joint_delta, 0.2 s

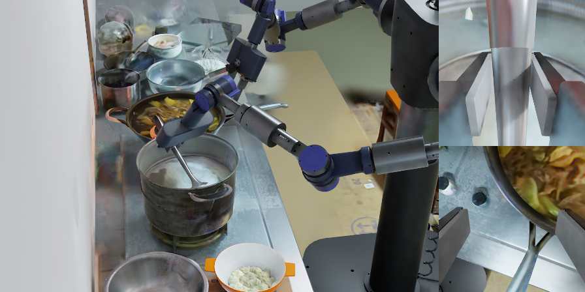R joints 140 -52 -107 -113 52 117 31, 483 -299 278, 40 15 -90, 34 -94 0, 59. L joints 17 92 -35 -44 -61 63 13, 699 -50 248, 26 -53 -81, -90 -44 0, 23. Camera 806 1764 1453, -11 -83 -55, -99 14 0

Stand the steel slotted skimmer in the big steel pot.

R500500500500500500500499 L500500499502500502501521
